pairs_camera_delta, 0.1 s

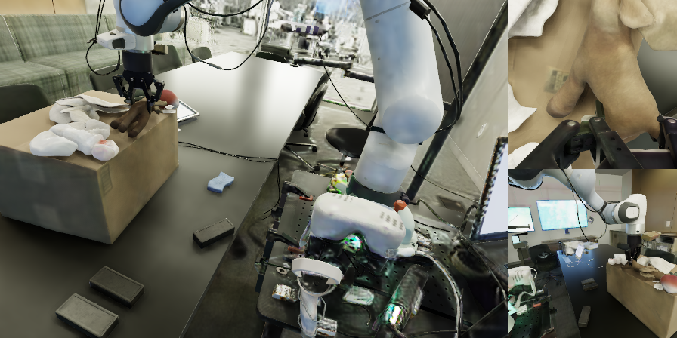R -334 -178 815, -14 84 53, 99 12 8, 43. Camera 666, 15 -83 -53

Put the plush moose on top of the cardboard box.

position x=+0 y=+0 z=+0 grip=-33
